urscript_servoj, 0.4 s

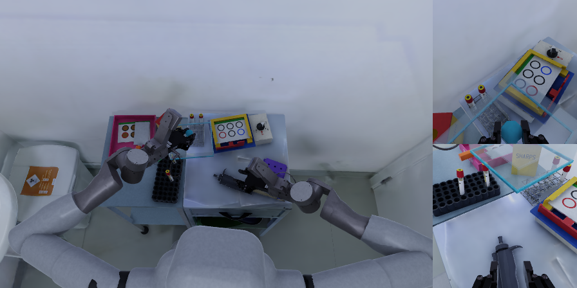R joints 71 76 -98 -129 65 18 3, 357 -75 112, 41 71 -57, 87 -50 -1, 31. L joints -53 61 57 -122 -85 41 19, 481 99 193, 64 -54 -55, -64 -77 1, 24. Camera 30 -1 1134, 40 1 -92, 2 -100 0
servoj([1.2465, 1.3287, -1.7128, -2.2568, 1.1275, 0.3087, 0.0510]) # right
rq_move(143) # right
servoj([-0.9298, 1.0719, 1.0021, -2.1380, -1.4908, 0.7127, 0.3397]) # left
rq_move(168) # left

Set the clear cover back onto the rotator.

rq_move(139) # right
servoj([-0.9537, 0.8590, 1.0454, -2.0656, -1.4882, 0.7254, 0.5132]) # left
rq_move(255) # left
